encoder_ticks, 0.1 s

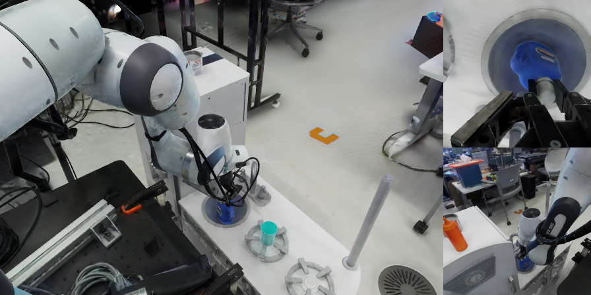R joints 23 82 -2 -82 -2 174 5, 590 233 62, 15 4 -99, -33 94 -1, 25. Camera 161 -345 913, 44 61 -66, 81 -58 0
2308,2985,2025,1115,2025,4026,2108,25

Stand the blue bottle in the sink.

2308,2990,2026,1123,2026,4026,2108,0
